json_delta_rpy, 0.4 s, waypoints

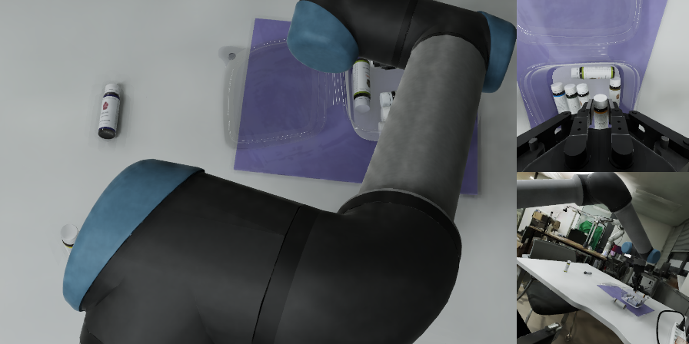R 831 -200 91, 9 -25 -96, 100 0 9, 20. Camera 150 -34 1007, 48 0 -88, 1 -100 0

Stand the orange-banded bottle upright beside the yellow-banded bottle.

{"arm": {"position": {"x": 2.0, "y": -0.5, "z": 22.5}, "rotation": {"roll": -0.2, "pitch": -0.7, "yaw": 0.0}, "grip": 0.00}}
